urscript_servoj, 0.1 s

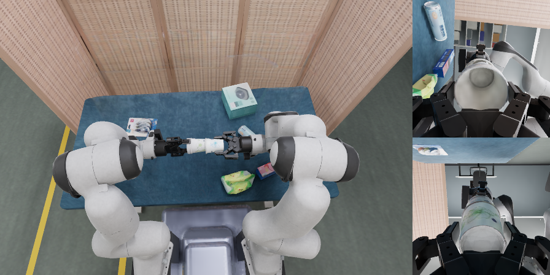R joints -20 14 10 -144 79 89 -24, 400 -60 213, -1 100 0, -100 -1 0, 64. L joints 2 14 9 -146 -83 84 20, 401 67 215, 4 -100 2, 8 2 100, 71. Camera -87 -11 1218, 47 0 -88, -3 -100 -2
servoj([-0.3436, 0.2507, 0.1699, -2.5193, 1.3850, 1.5452, -0.4104]) # right
rq_move(63) # right
servoj([0.0274, 0.2401, 0.1641, -2.5422, -1.4495, 1.4710, 0.3497]) # left
rq_move(41) # left

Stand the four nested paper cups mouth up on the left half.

servoj([0.0543, 0.2631, 0.1890, -2.5038, -1.3718, 1.4380, 0.3522]) # left
